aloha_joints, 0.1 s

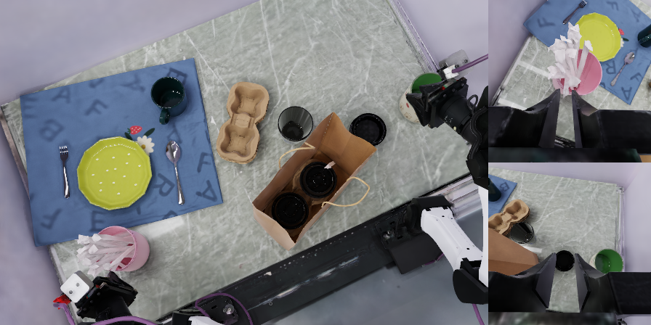R joints -19 51 75 -52 -23 -12, 246 -323 349, 89 13 -43, 14 -99 0, 30. L joints 59 39 48 -50 36 14, 176 418 225, 83 21 -52, 37 -90 21, 20. Camera 66 139 1309, 20 -8 -98, -42 -91 -1
[1.036, 0.685, 0.833, -0.876, 0.636, 0.236, 0.23, -0.323, 0.899, 1.310, -0.912, -0.408, -0.205, 0.35]

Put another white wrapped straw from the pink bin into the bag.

[1.032, 0.685, 0.827, -0.858, 0.629, 0.230, 0.24, -0.323, 0.899, 1.310, -0.912, -0.408, -0.205, 0.35]
